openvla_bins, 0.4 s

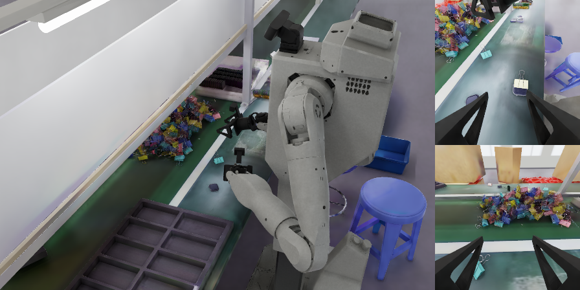R 25 -88 2192, -86 8 51, 40 -51 76, 89. L 86 116 1974, 5 1 100, 100 7 -5, 69. Camera 1304, 0 -83 -56

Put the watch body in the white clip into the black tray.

128 128 128 128 128 128 253 149 124 143 123 152 141 199
